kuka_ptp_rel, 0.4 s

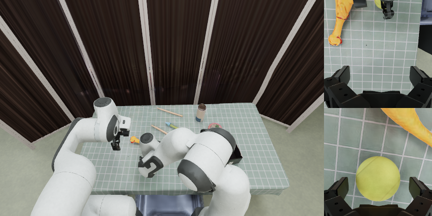R joints 48 14 0 -144 0 157 -6, 311 93 55, -1 -1 -100, 14 -99 1, 85. L joints 0 -40 0 -153 0 112 45, 331 251 313, -1 1 -100, -100 -1 1, 85. Camera -116 -9 1147, 63 3 -77, 1 -100 -3

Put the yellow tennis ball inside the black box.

R: PTP_REL {A1 0.10, A2 2.10, A3 -0.05, A4 0.32, A5 -0.20, A6 1.65, A7 0.24}
R: GRIP(39.9)
